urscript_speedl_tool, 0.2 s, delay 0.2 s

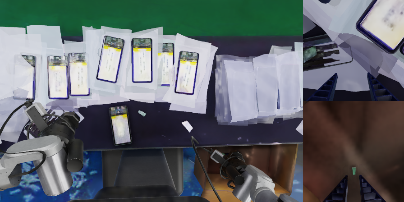R 398 1068 -351, -1 100 5, 53 -3 85, 20. L -254 787 -119, -22 94 27, 80 2 60, 51. Camera 839, 5 100 -8, 100 -5 0

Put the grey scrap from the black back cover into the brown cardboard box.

speedl(in_tool([0.000, 0.000, 0.000, 0.00, 0.00, 0.00]), a=5) # right
rq_move(205) # right
speedl(in_tool([0.027, -0.058, 0.016, 0.14, 0.06, -0.30]), a=5) # left
rq_move(127) # left
